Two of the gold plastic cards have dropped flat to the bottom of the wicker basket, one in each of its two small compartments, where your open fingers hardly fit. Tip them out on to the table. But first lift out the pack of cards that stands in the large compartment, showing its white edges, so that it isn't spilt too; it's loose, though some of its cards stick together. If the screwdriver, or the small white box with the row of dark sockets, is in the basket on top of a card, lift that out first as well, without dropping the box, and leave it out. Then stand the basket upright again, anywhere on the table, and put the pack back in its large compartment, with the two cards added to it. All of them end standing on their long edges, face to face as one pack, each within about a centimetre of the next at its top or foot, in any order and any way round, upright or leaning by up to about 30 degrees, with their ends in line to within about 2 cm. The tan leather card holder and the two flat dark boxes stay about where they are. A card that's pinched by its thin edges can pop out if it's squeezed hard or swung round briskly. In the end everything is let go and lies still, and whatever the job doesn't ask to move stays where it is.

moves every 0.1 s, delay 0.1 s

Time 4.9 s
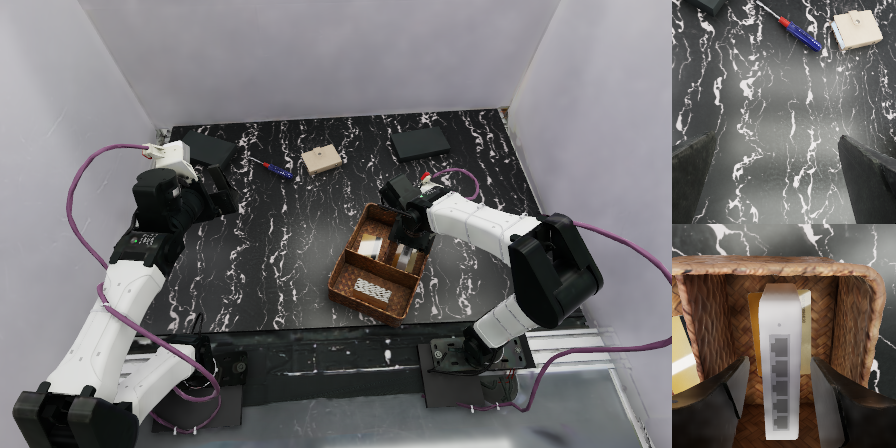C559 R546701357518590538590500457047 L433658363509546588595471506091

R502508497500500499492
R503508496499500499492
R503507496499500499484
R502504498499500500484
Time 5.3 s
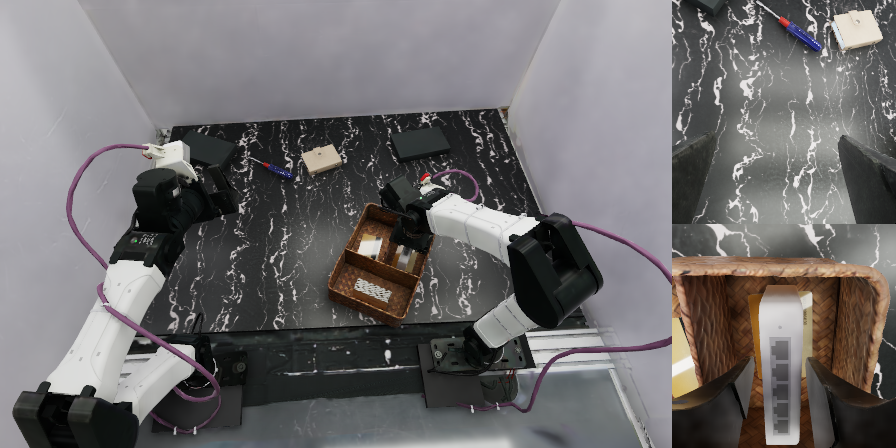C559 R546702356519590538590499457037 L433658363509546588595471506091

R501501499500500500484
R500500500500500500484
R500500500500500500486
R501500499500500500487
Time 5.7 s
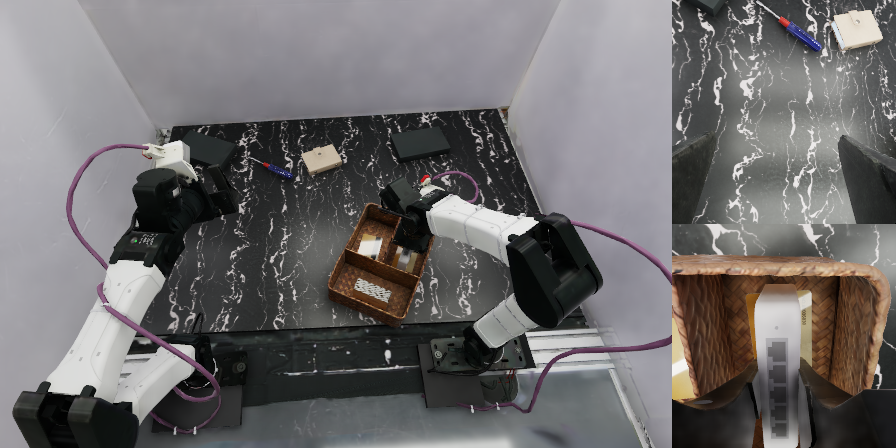C559 R546703356519590538590500457023 L433658363509546588595471506091

R501500499500500500492
R501500499500500500492
R501481499500500500492
R501462499
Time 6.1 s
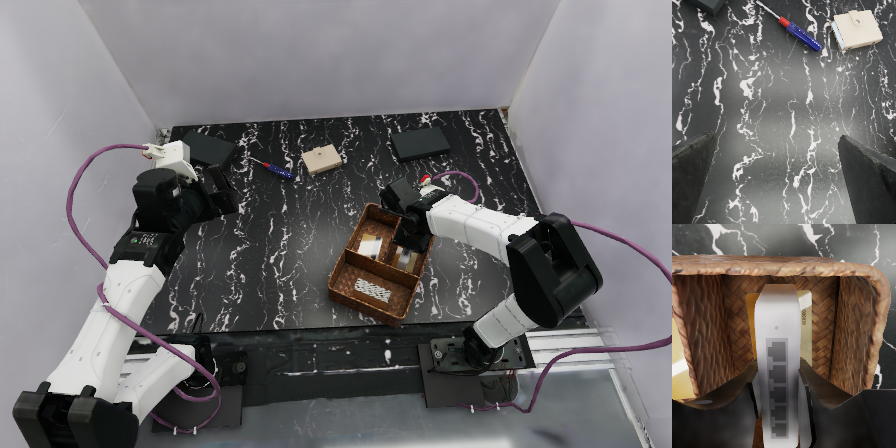C559 R546703356519590538590500457023 L433658363509546588595471506091

R501447499
R498435503
R499433502
R502438497
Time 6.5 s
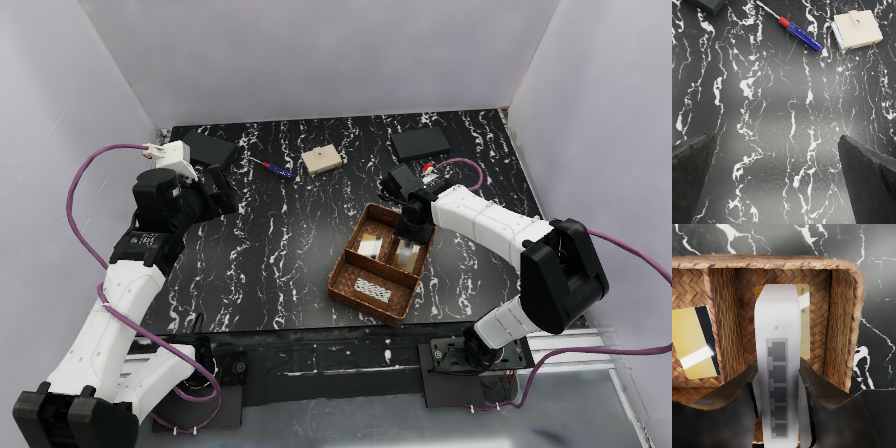C559 R545689358518590540590501457023 L433658363509546588595471506091

R505457494
R505472494
R505485494
R504488496
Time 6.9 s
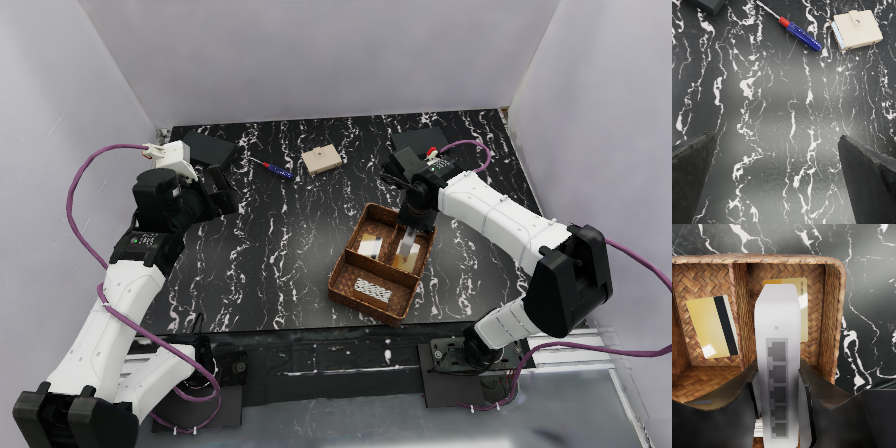C559 R546681356520591537590498457023 L433658363509546588595471506091

R502487500
R501487501
R500487502
R499489502
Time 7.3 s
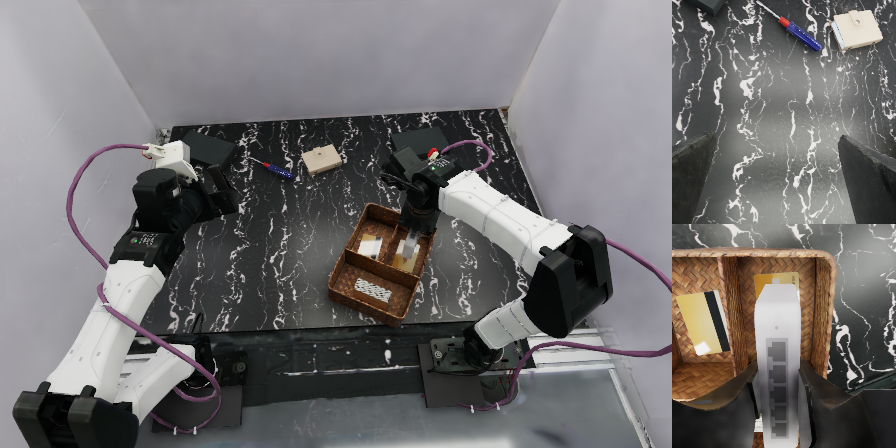C559 R546679356520591537590498457023 L433658363509546588595471506091

R499494501
hold
hold
hold
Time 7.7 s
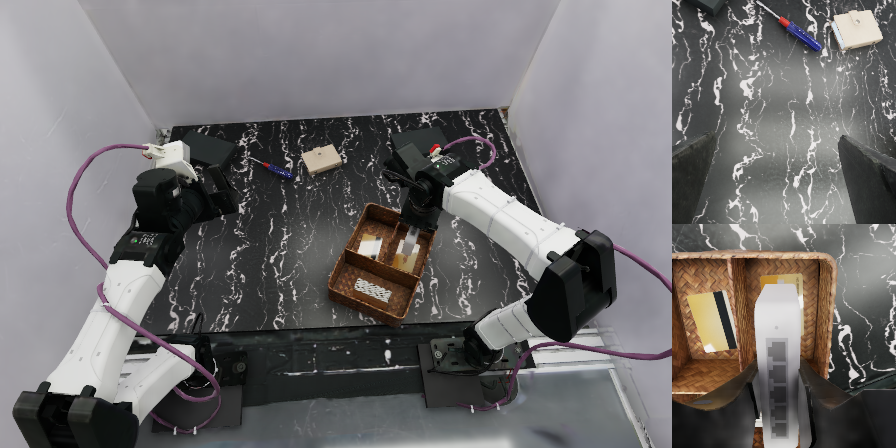C559 R546677356519590539590500457023 L433658363509546588595471506091

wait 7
R513502507499498500490 L508502496499505502500
R526503514499497500490 L516505493499510505500
R534503518500496500490 L521507490498514507500
R537504519500493500490 L527508488498518508495
R535503518500490501490 L528509486498519509495
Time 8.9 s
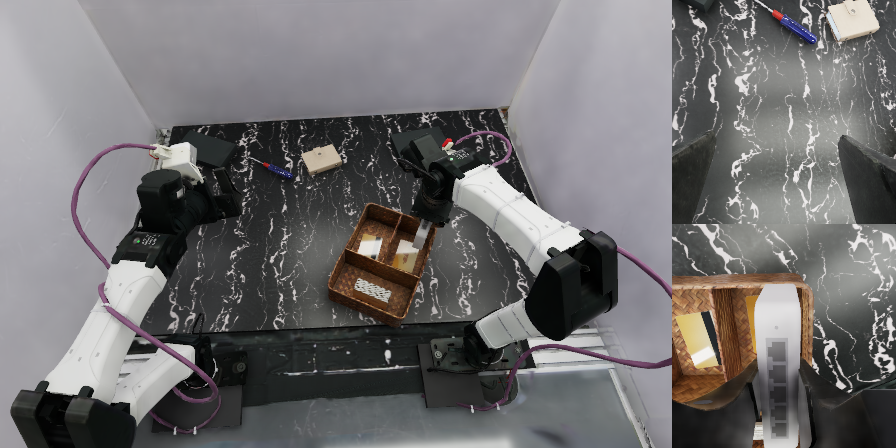C559 R556678361521590537589498455023 L437660362514548586597474498090

R532502518501489502490 L527509486499519509500
R533501520501489502490 L527509485499519509500
R532502520501488502490 L527509486499519510500
R530502520501488502490 L526508486499519509500
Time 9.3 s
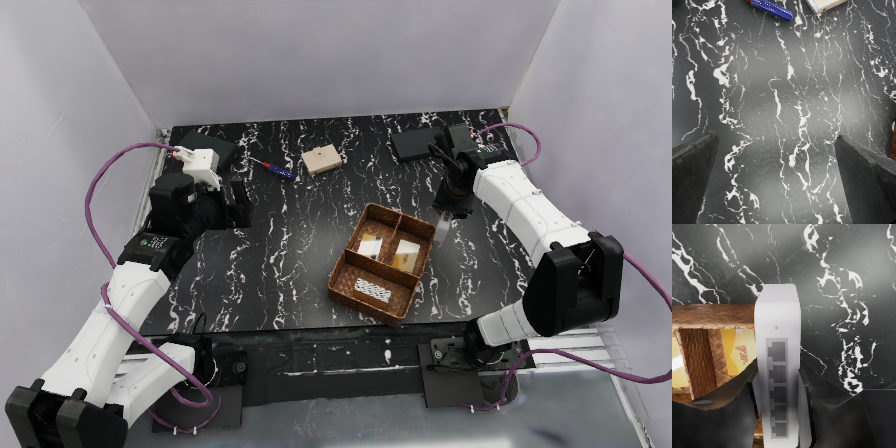C559 R568678366518591537592498460023 L444662359525551582597481483087

R531503523501488502490 L527508486498520510495
R531504525501488502490 L526509486498520510495
R530502527502489502490 L526510487498519509500
R531498531504489502490 L527508487498520509500
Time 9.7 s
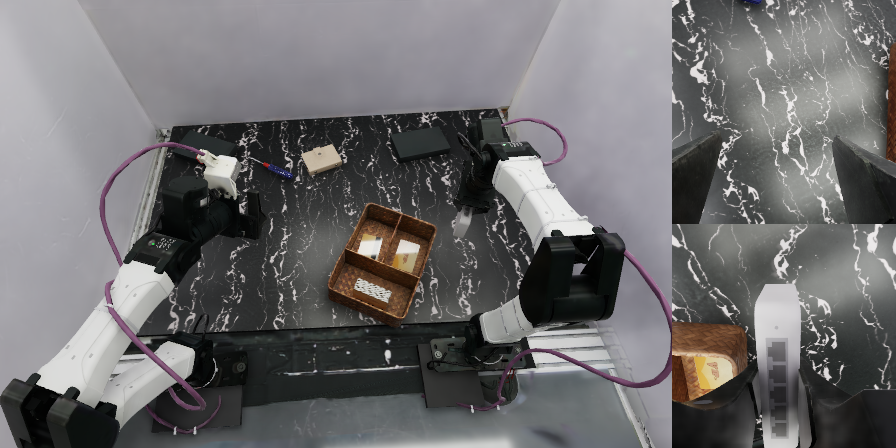C559 R580681371515592535594498465023 L452665355534555576593488466082

R532495533505488502490 L528506487499520509500
R529495531505489502490 L527505488499519509500
R529501530505489501490 L530503487500521509495
R528506529505489501490 L533502487500523510495
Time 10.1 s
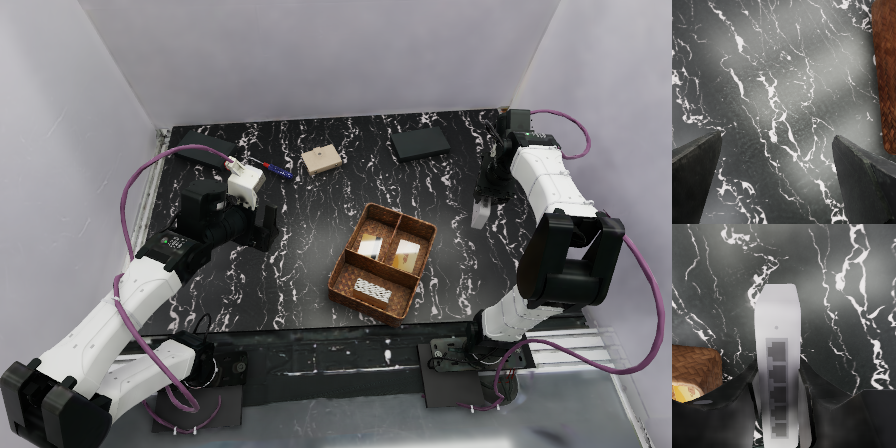C559 R590681377513592536595499469023 L458669351541561568588493453082

R523514526505490501490 L537500486500526510493
R520520525505491502490 L540499485500527510500
R511528521505493501490 L539500485500528510495
R504535517505494502490 L539500484500528510500
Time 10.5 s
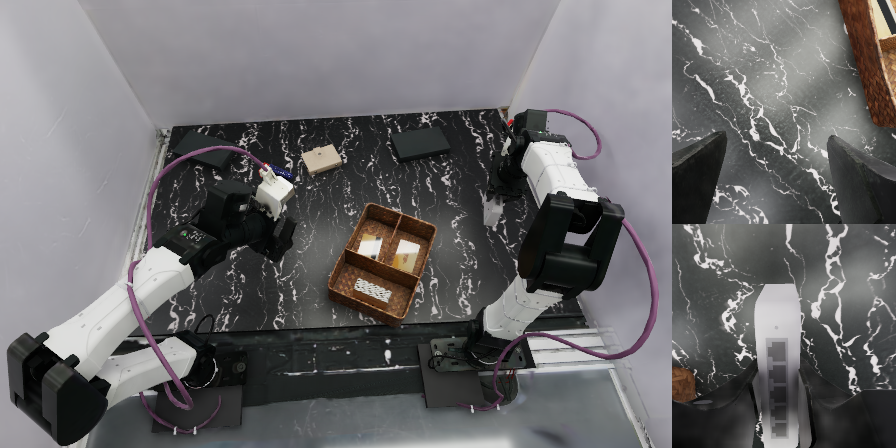C559 R600686382511592537597499475023 L469673346550568553573500432074

R499543511504496502490 L538501484500528510500
R497547508503497502490 L538501483500528510500
R498538509504498502490 L538502482500528510495
R498529511505498501490 L538502482500528510495
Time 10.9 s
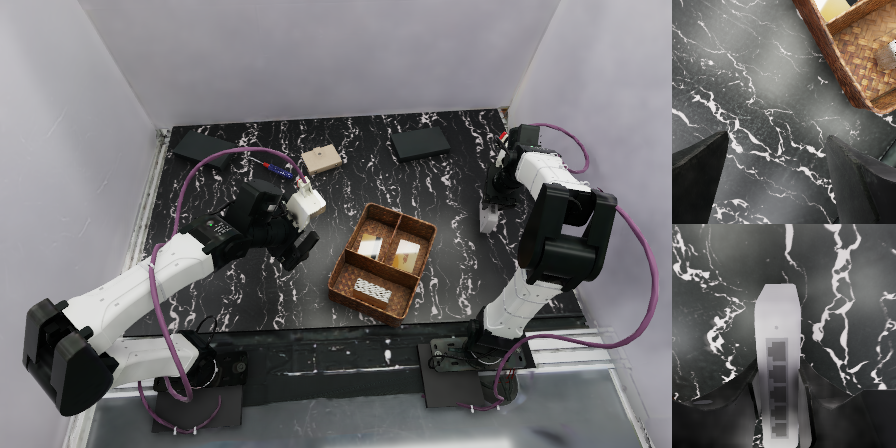C559 R600700382509593536597499477023 L480676342553576538554504416071

R498515512506498501490 L538502482499528510493
R498507511506498501490 L538503481499528510500
R497504508505498501490 L538503481499528510495
R496504505503498502490 L537504480498528510500
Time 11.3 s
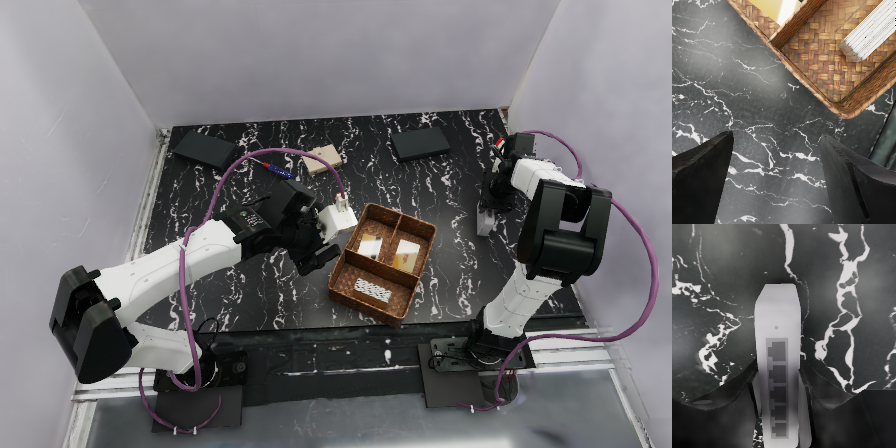C559 R600702384510591539597499477023 L491679338552582523531507405064

R496505503502498502524 L536504479498528510488
R495504503502498502524 L536505479497528510490
R496489502501499502520 L535506478497529510493
R497475500 L533506478497528510500
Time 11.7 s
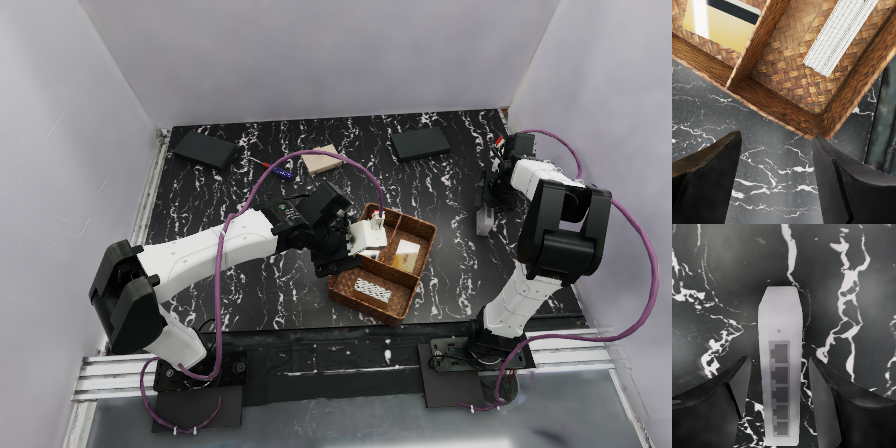C559 R600703385509591541598500478046 L502682334547588508506507400053

R497474499 L523503482497522507500
R499463501 L519502482497520507500
R499460500 L516500483497518506500
R499459499 L519500484497518506500
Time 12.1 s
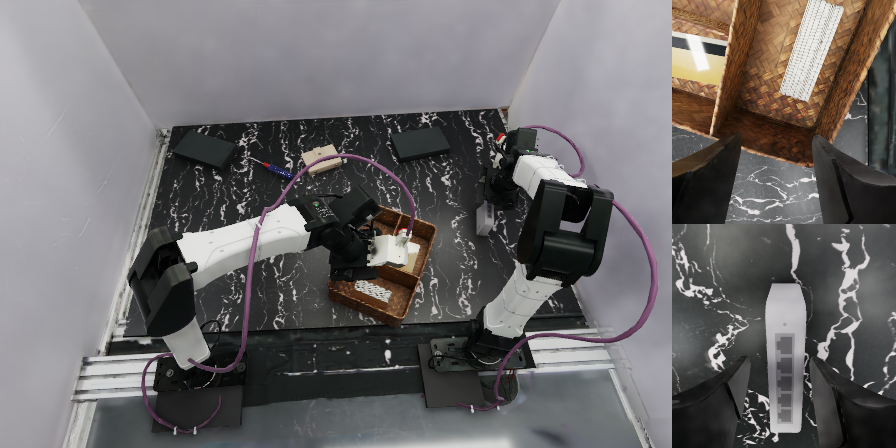C559 R600698385508591540598501479046 L509684331541591499487505401053

R499463499 L516501484497515505500
R499473497 L513502484496514505500
R498482496 L510500486496513505500
R499486496 L511498487497512504500
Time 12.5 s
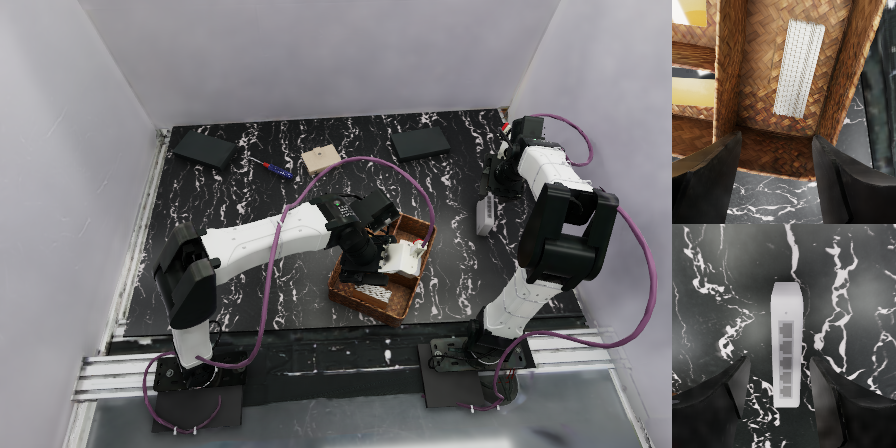C559 R600692385508591540598501479046 L514686329536593494476502403053

R499486498 L511499487497511503500
R500485499 L509500486497511503500
R500485500 L509499486497510503500
R500486501 L510499487496510503500
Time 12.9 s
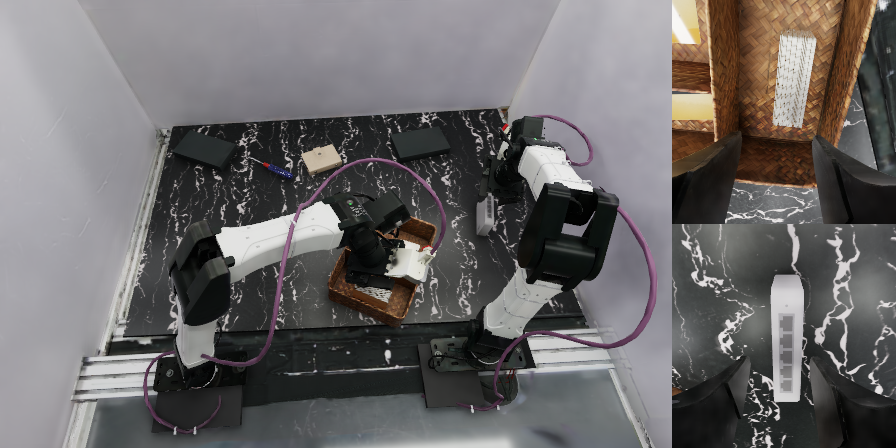C559 R599691385508592539598501479046 L517687328532594491469501405053

R500489501 L508498488496509503500
R500495500 L504498489497507502500
L501498490497506502500
R500503499 L500497490497505501500
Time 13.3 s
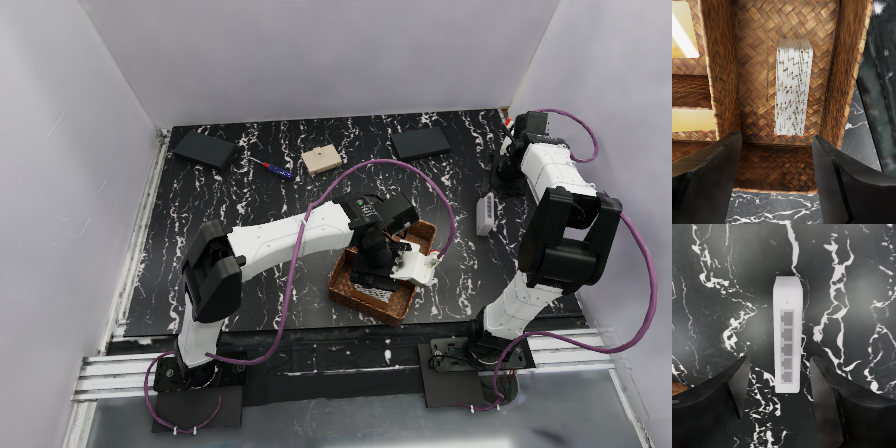C559 R599688385508591541598501479046 L519687327530595489465500406053

R500503500 L501496490497504501500
R501502500 L502496491497504500500
R500502500 L502497492498503500500
R500502500 L501499494498502500500
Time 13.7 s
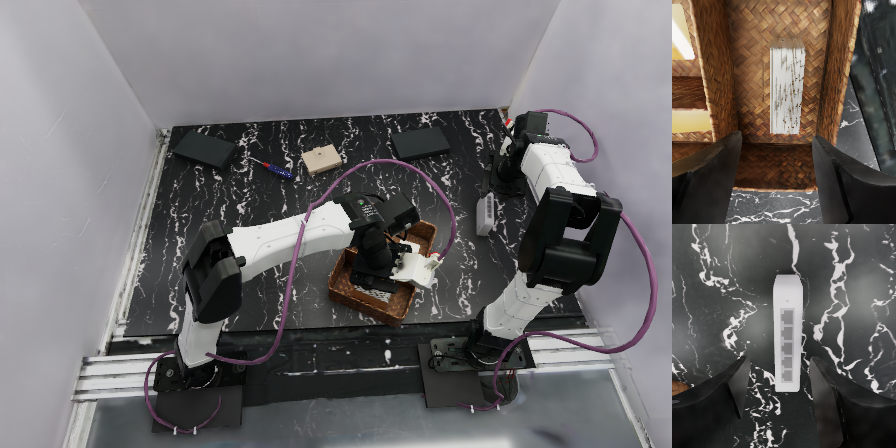C559 R599688385508591541598501479046 L519686326530595487463498407053

R500502500 L500500497
R500502500
R500502500
R500502500
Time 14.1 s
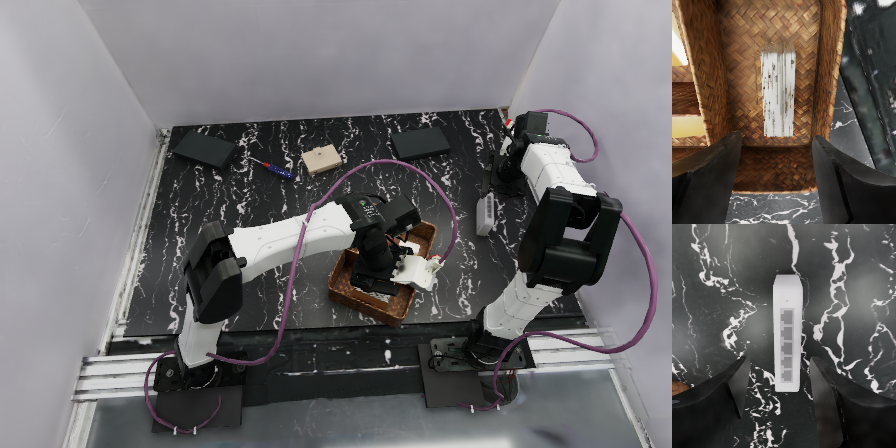C559 R599688385508591541598501479046 L519686325529595485462497408053

R500502500
R500502500
L502511498
L502523496
L502531496
L501536496
L502525499
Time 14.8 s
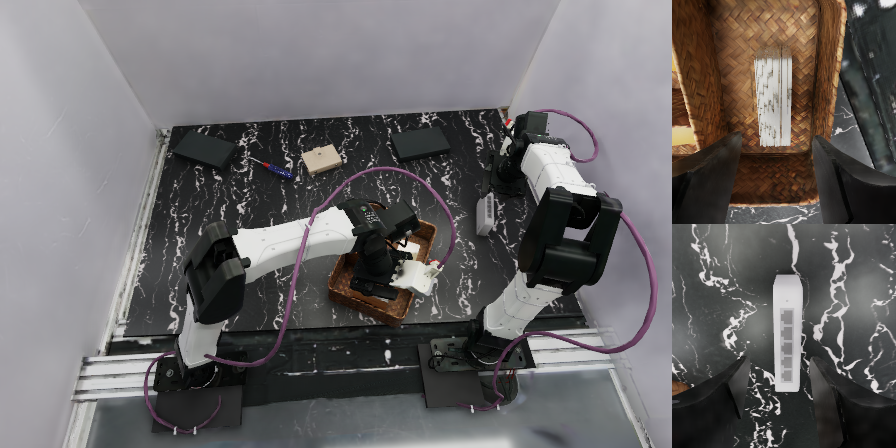C559 R599688385508591541598501479046 L519692323528595484461496408053

L504522501
L503521500
L501521500
L500522499500498500494
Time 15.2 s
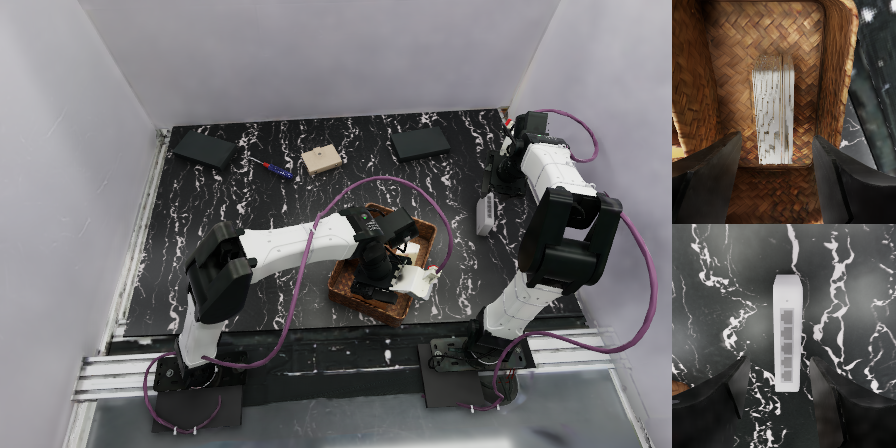C559 R599688385508591541598501479046 L519696324529594485461497408053

L500520499500498500494
L499519499500499500492
L499517499
L499517499500499501488
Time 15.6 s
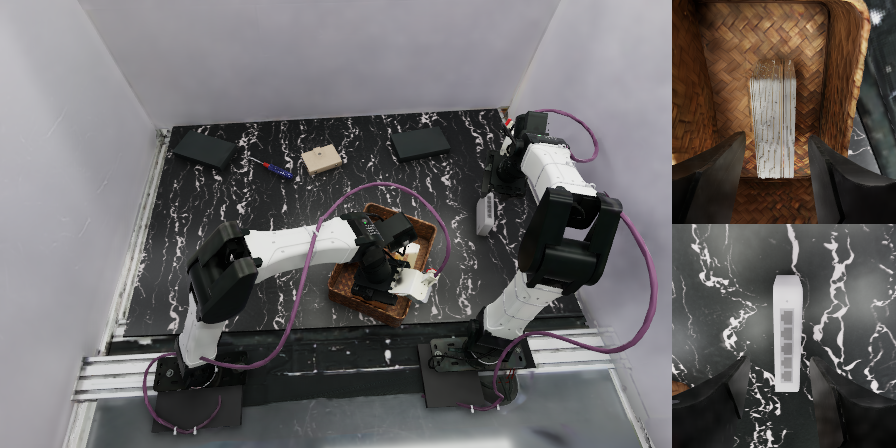C559 R599688385508591541598501479046 L520699324530594485461498408045

L500518499500498501490
L499516499500498501493
L498514499500499501488
L497510498500499501494
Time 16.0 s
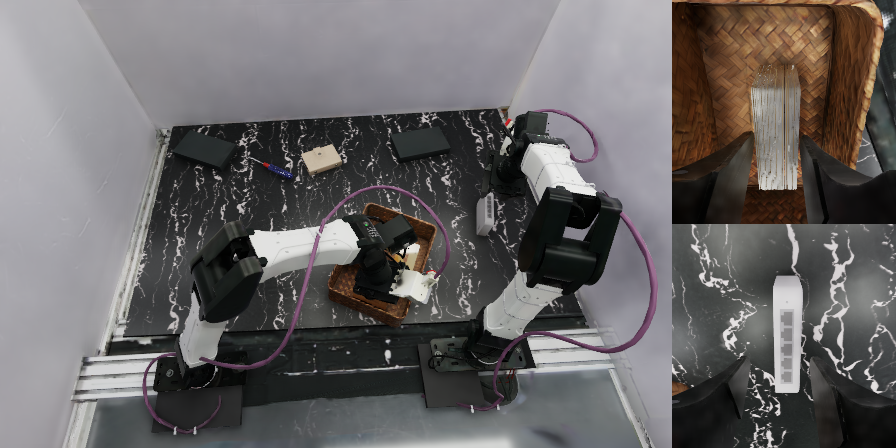C559 R599688385508591541598501479046 L520702324530594485461498408032

L497509498500499501488
L497509498500499501491
L497509498500498501494
L497509498500499501491
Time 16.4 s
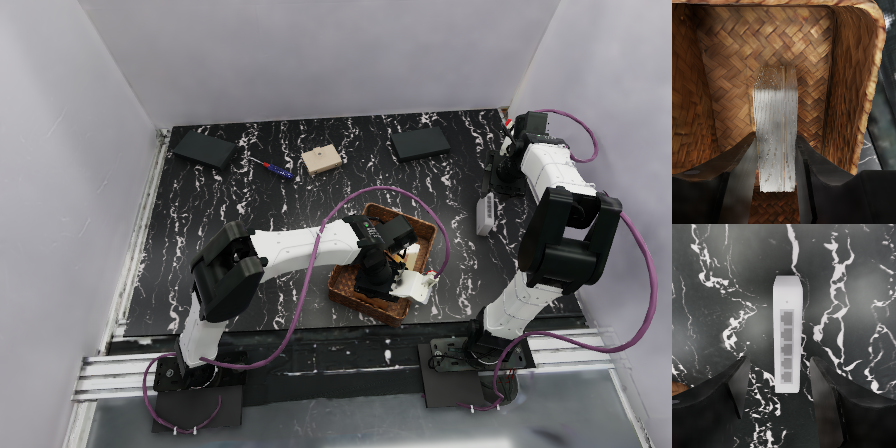C559 R599688385508591541598501479046 L520702324530594485461498408026

L497508498500499501494
L497508498500499501494
L497509498500499501504
L497508498
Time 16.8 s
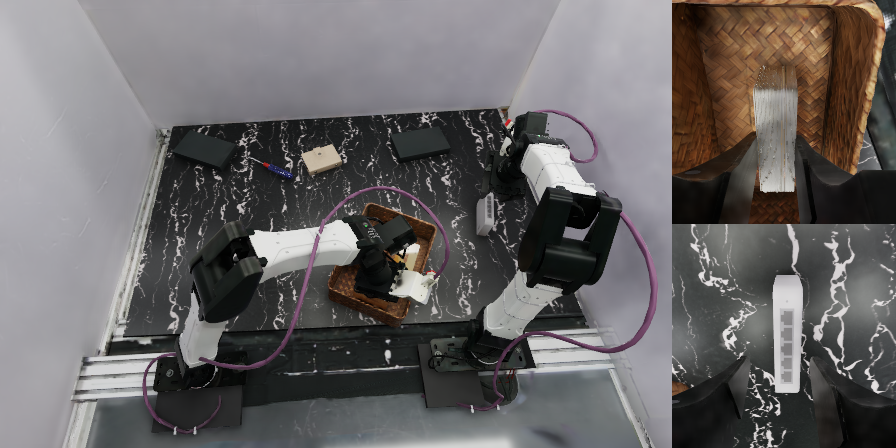C559 R599688385508591541598501479046 L520702324530594485461498408026

L497508499
L497508499
L497509498
L497508498
L497509498
L497508499
L497508499
L497509498
L497509499
L497509499
L497508499
R490499494503494501500 L497494499
R480498488505489502500 L498478499
R475497485506487503500 L498470499
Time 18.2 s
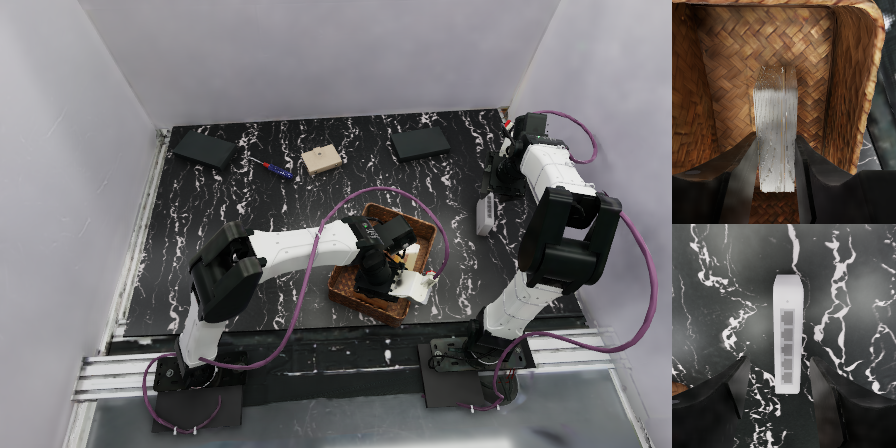C559 R599690384507591540598502480046 L520702324530594485461498408026

R471486486510484503500 L499456499
R467480491514481503500 L501446501
R467482492513481503500 L499447500
R462485488512479503500 L492446499500496501500
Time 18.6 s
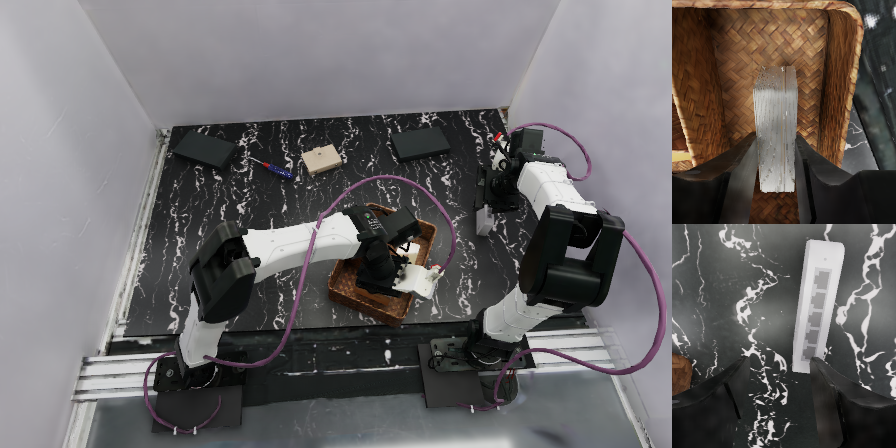C559 R591691376497589545600507493046 L522691324530594485461498408026

R459486487513477504500 L484448498500494502500
R467489490511481503500 L483458497499494502500
R467487490511481504492 L471466500500489501500
R467487491512481504492 L459472502501483499500
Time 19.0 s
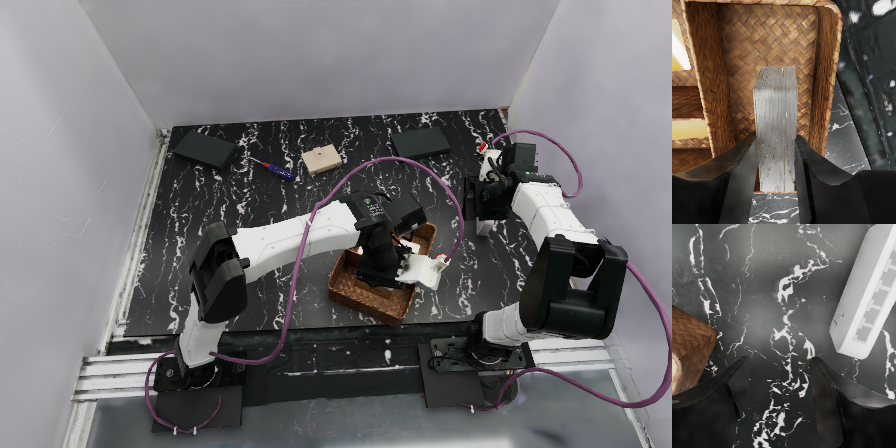C559 R582689371486585550599510510044 L520684323528595484463495407025

R468489490510482504488 L458474504502482498500
R464489487510481504494 L455475508504479497500
R464487487511480504495 L459478513505477496500
R466490487510481504500 L462486512504479497500
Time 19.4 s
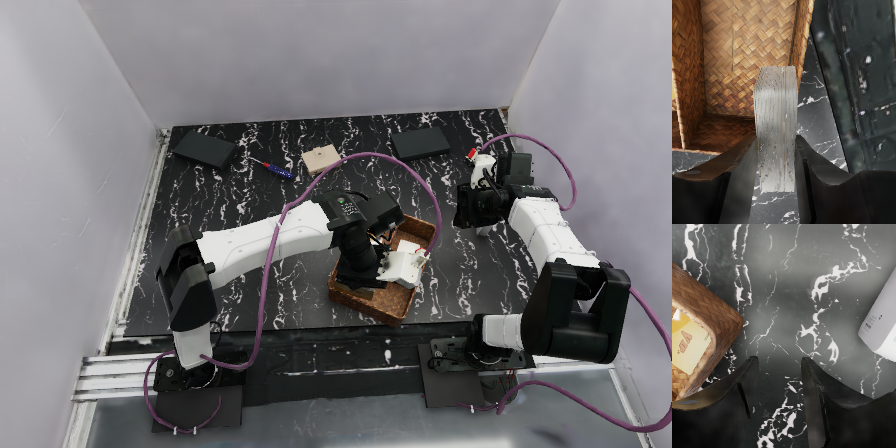C559 R574688366476581553596512525033 L507680322529595487477494403025

R465490485511480504500 L459487512504477498500
R464489485511480505500 L460486513505477497500
R466490487510481504500 L464487512505479497500
R464489485510480505500 L460486512505478497500
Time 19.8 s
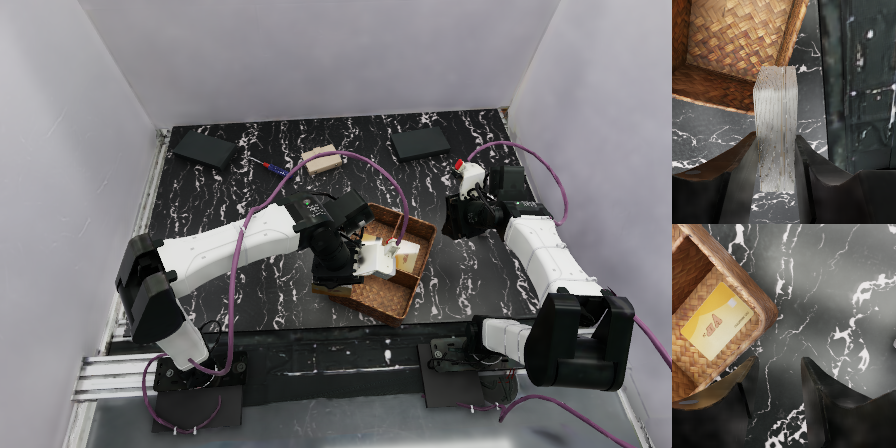C559 R565688360464576554590513541033 L494679322529595493496494400025

R463489485511480505500 L459487512505477497500
R466491485510482505500 L462490511504478498500
R465491483510481505500 L459490510504477498500
R464490483511480505500 L458490510504477498500
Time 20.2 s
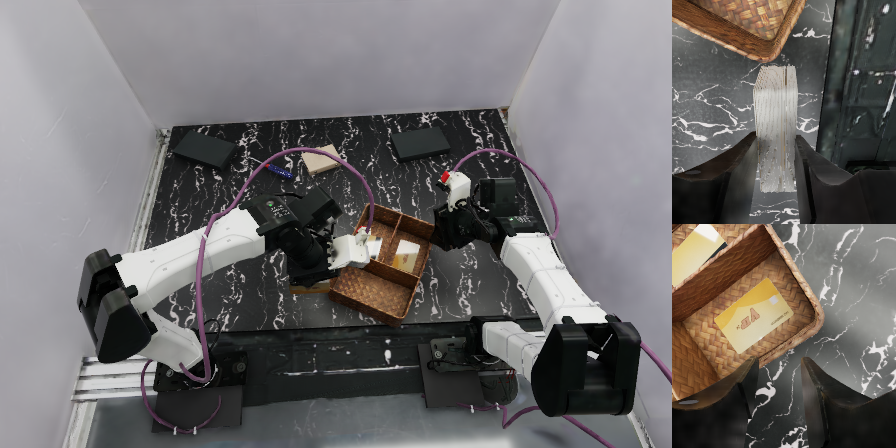C559 R557687355454571553582513555033 L483678323531595500513495401025

R467491485510482505500 L459492508503479499500
R465490483510481505500 L457491509504478499500
R464489483510480506500 L455492507503478500500
R467490484510482505500 L457495505502479501500
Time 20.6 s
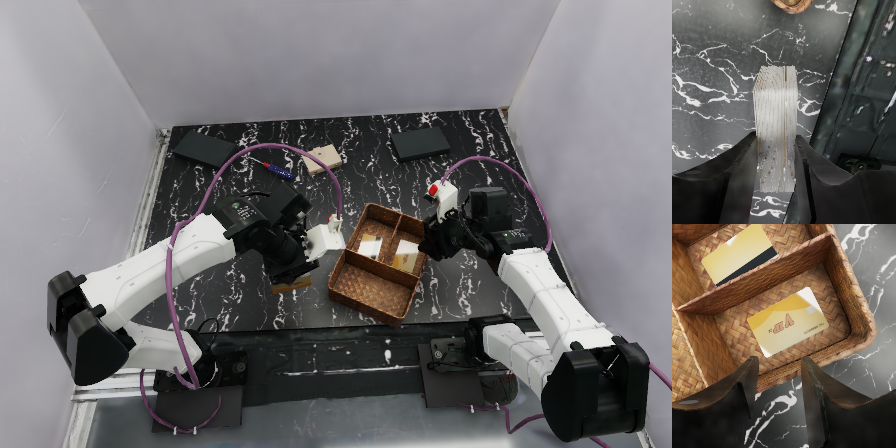C559 R548686350443566549572511568033 L472677325532594507532496405025

R466491482510481505500 L453495504502478501500
R465491482510481505500 L452495503502478501500
R468491484509482505500 L455497502501480502500
R466490483510482506500 L453496502501479502500
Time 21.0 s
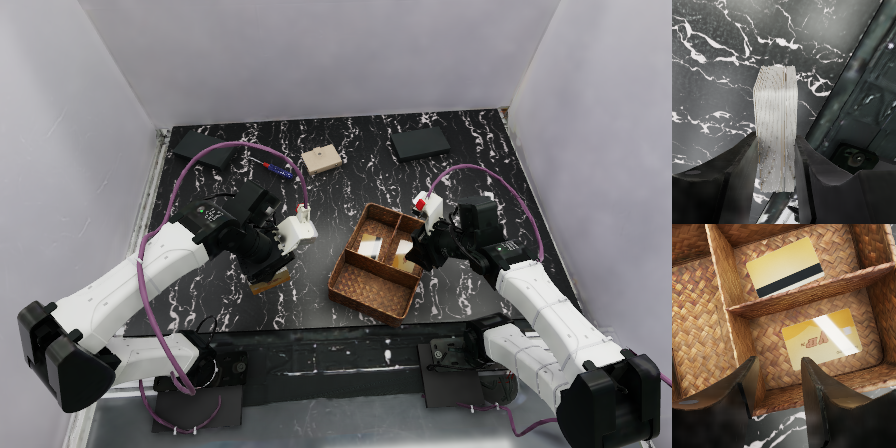C559 R539686344433561542559509580033 L459676326531594515550497413025

R466490482510482506500 L452497501500479502500
R468490483510483506500 L455499500500481502500
R477489489508488505500 L453498499500481502500
R487490497505493504500 L454497498500482502500
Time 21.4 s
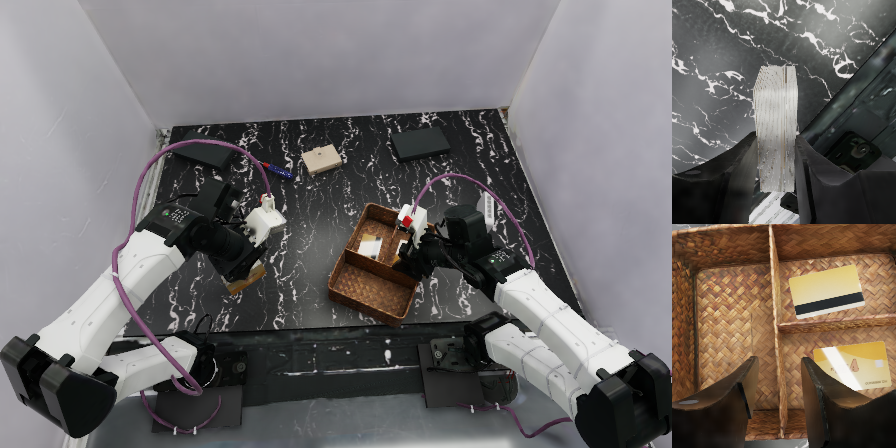C559 R531685339425556536546505589033 L447675328527594521567497426025

R493491500504496503500 L459498498500485502500
R494492499503497503500 L457498498500484501500
R494491499503497503500 L461499496500487501500
R494492499503497503500 L462499496500487500500
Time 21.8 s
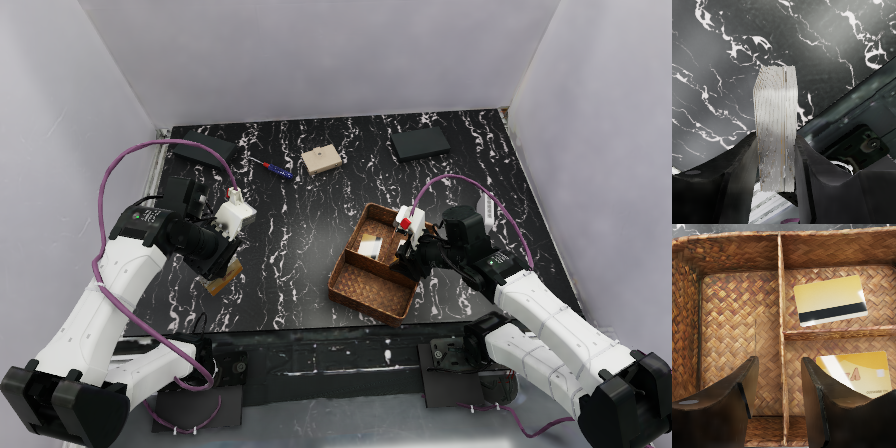C559 R530685339425555536545504589033 L434675328521594525580498441025

R495494499502497502500 L473499495500492501500
R496495499502498502500 L480499495500494500500
R497497499 L483499495500496500500
R499498500 L482498496500495500500
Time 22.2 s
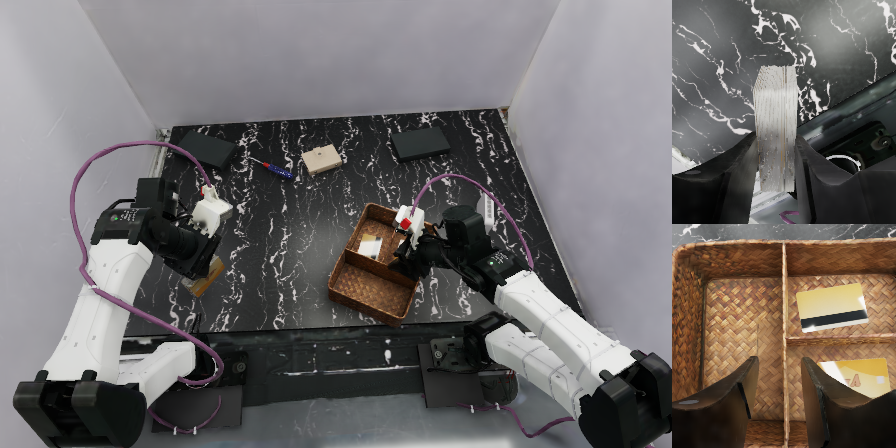C559 R529683339423553535543503590033 L427675328519594527586498449025

L482498496500494501500
L486498496500496500500
R501502500 L489498497500497500500
L489498497500497500500
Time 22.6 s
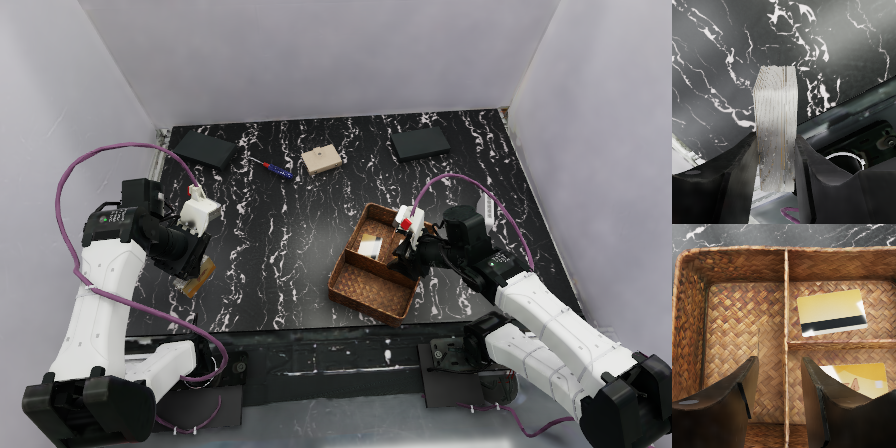C559 R529683339422552535543503590033 L422675328517594528589498455025

L489497498500497500500
L489497498500496500500
L492497498
L495496498
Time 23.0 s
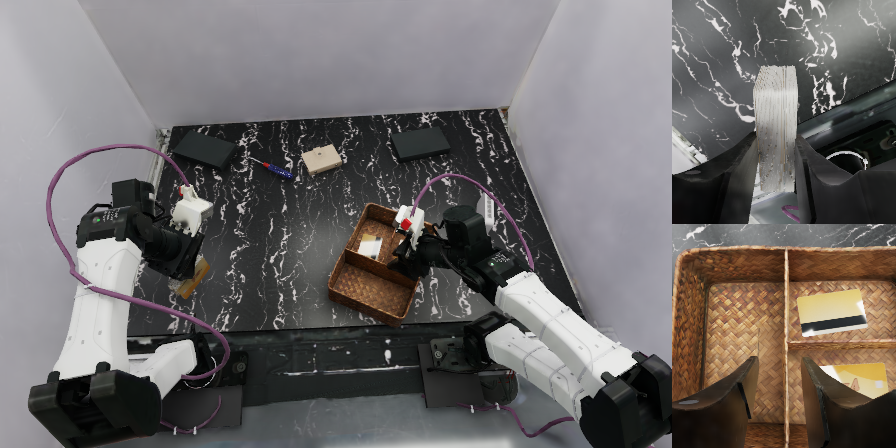C559 R529683339422552535543503590033 L419675328515595528591498458025

L497496498
L498496498
L498496498
L498496498
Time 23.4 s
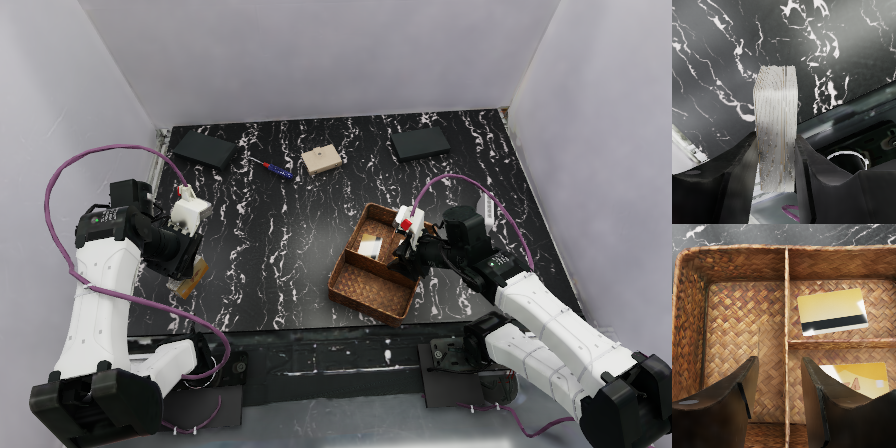C559 R529683339422552535543503590033 L419675328516595528591498458025

L498496499
L498496499
L499496500
L500496501
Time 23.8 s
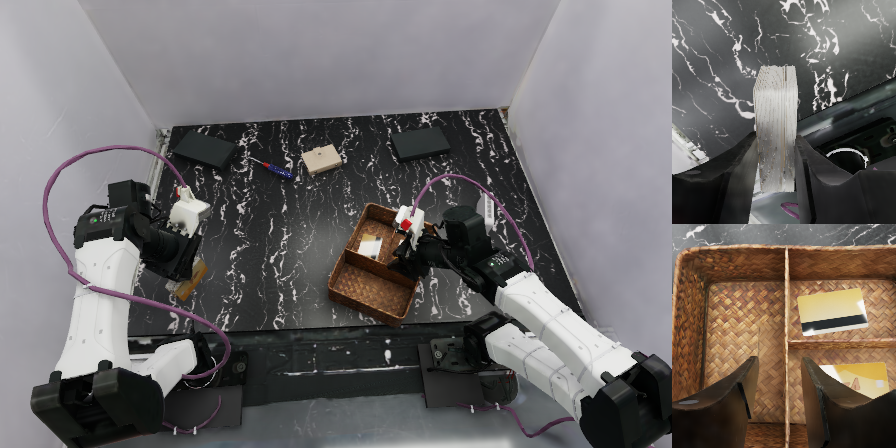C559 R529683339422552535543503590033 L419675327516595527591497459025

L500496502
L500496502
L500498502
hold
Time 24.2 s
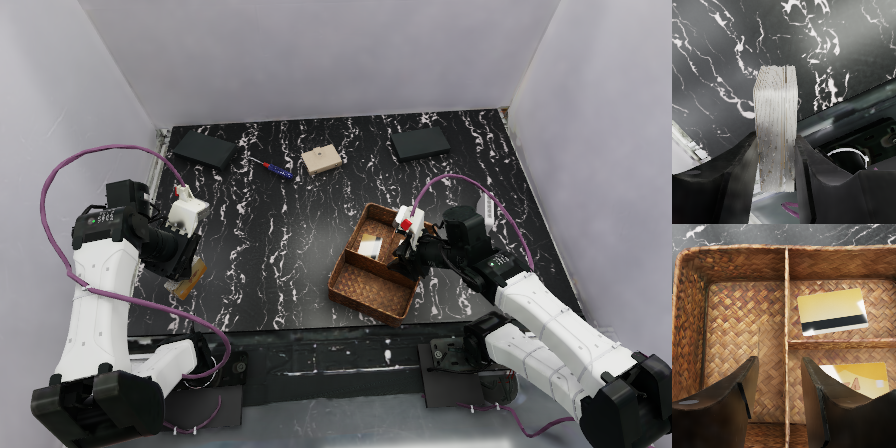C559 R529683339422552535543503590033 L419674327515594529591498458025

hold
hold
R498512504
R496522507
R495521507
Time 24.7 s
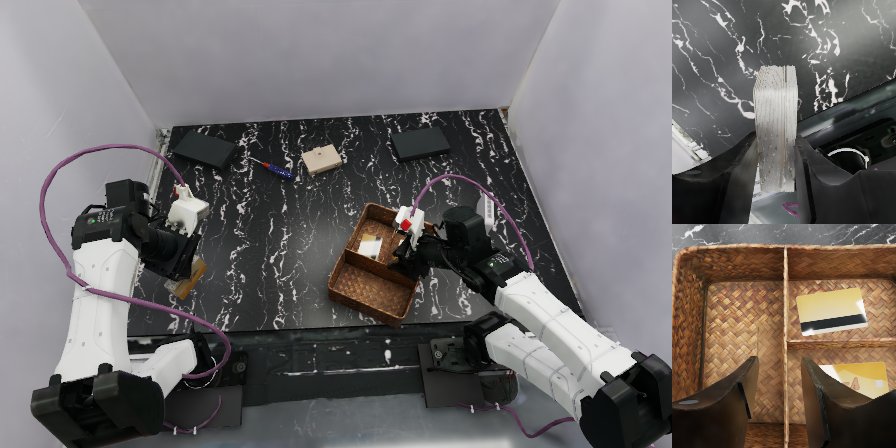C559 R529686339423553535543503590033 L419674327515594529591498458025

R495521507500499500495
R494513507503499502495
R494512506504499502500
R495507504504499502500
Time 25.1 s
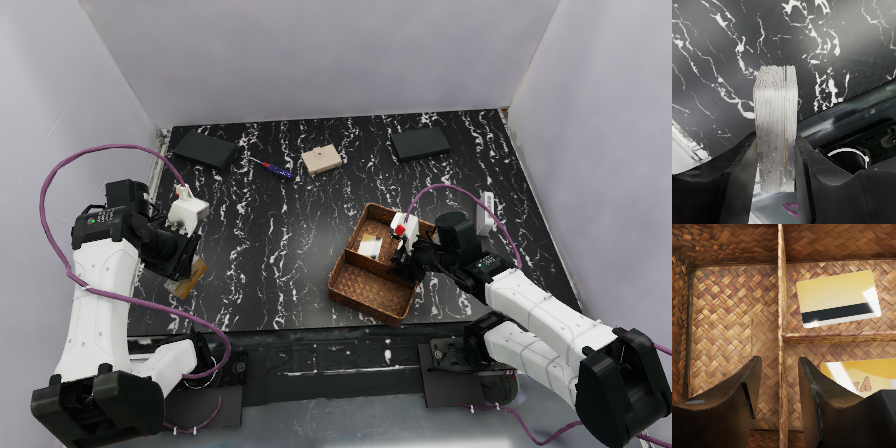C559 R529695339424555534544505590028 L419674327515594529591498458025

R495504505504499502494
R495502505503499502494
R496505503502499502495
R496506502
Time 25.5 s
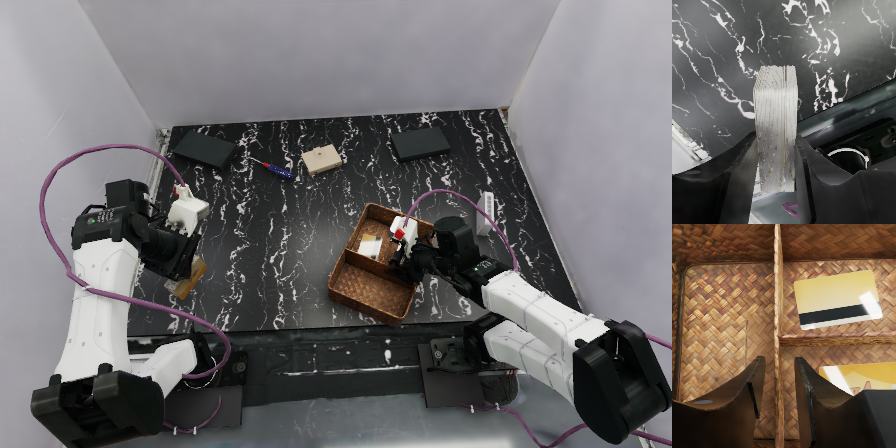C559 R529696340423554535544503590023 L419674327515594529591498458025

R496507501
R496506502
R496504502
R496501502502499502490
